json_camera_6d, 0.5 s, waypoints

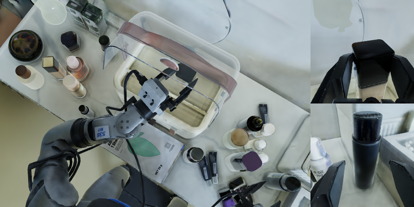R 279 220 733, 82 -51 26, 56 81 -18, 53. L 68 -63 650, 76 -65 4, 64 75 -17, 42. Camera 863, 0 -21 -98
{"right": {"position": [0.279, 0.220, 0.733], "rotation": [0.124, -0.293, -0.948, 0.561, 0.809, -0.176], "gripper": 0.053}, "left": {"position": [0.068, -0.063, 0.650], "rotation": [-0.081, -0.157, -0.984, 0.641, 0.748, -0.173], "gripper": 0.042}}

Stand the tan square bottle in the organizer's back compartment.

{"right": {"position": [0.279, 0.221, 0.733], "rotation": [0.124, -0.292, -0.948, 0.562, 0.808, -0.176], "gripper": 0.054}, "left": {"position": [0.134, -0.076, 0.683], "rotation": [0.049, -0.267, -0.963, 0.668, 0.726, -0.167], "gripper": 0.028}}
